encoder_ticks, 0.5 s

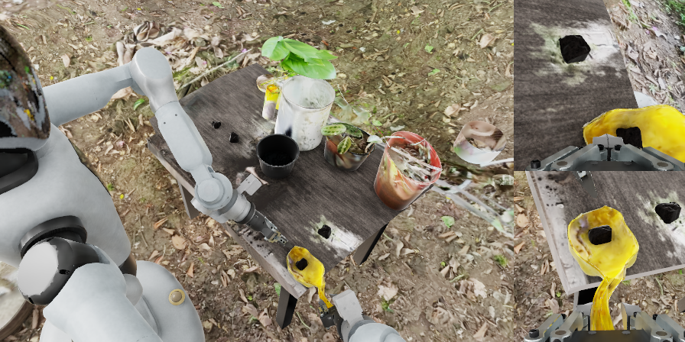R joints -124 -12 65 78 45 16 -55, 441 -419 80, 23 54 -81, 97 -22 13, 28. L joints 157 83 -96 -95 -144 -20 -35, 466 -241 54, 46 -56 -69, -20 -82 54, 0. Camera 118 -563 1048, 34 48 -81, 82 -58 0
639,1911,2784,2941,2561,2230,1417,28,3839,2991,956,972,414,1824,1651,0

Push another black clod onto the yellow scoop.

730,2116,2814,3173,2493,1906,1543,0,3776,2975,1028,1073,519,2012,1794,0
